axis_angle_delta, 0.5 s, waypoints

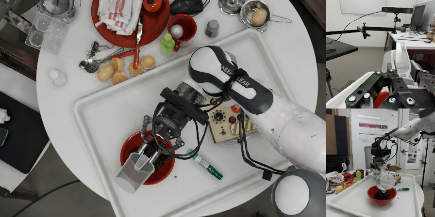R 498 106 191, -56 83 -6, 83 56 3, 26. Camera 406 96 1305, 17 -7 -98, -34 -94 0

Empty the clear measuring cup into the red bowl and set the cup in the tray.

position: -0.3 0.2 -1.2; rotation: -0.68 0.74 0.04 2.5; gripper: 0.0
